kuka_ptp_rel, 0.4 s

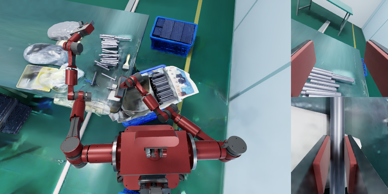R joints 163 -136 -80 -25 -9 74 -42, 485 265 30, 24 45 -86, 96 -23 14, 14. L joints -151 -79 106 -64 -32 47 -19, 894 426 309, 92 -30 -25, -16 -88 44, 50. Camera 1 35 1124, 35 0 -94, -3 -100 -1

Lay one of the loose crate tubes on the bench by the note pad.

R: PTP_REL {A1 0.16, A2 0.10, A3 0.09, A4 1.25, A5 0.03, A6 -1.09, A7 0.12}
R: GRIP(0.0)
